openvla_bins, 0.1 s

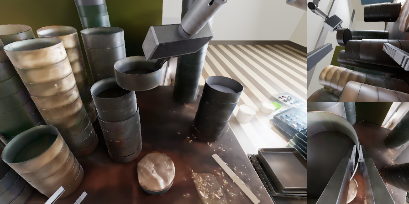R 19 -127 492, -31 19 93, 90 -26 35, 6. L -209 241 376, 60 -69 41, 17 61 78, 92. Base. Head -4 39. Camera 634, 1 -78 -63

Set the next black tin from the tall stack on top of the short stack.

114 129 129 128 127 128 0 128 128 128 128 128 128 255 128 128 128 128 128
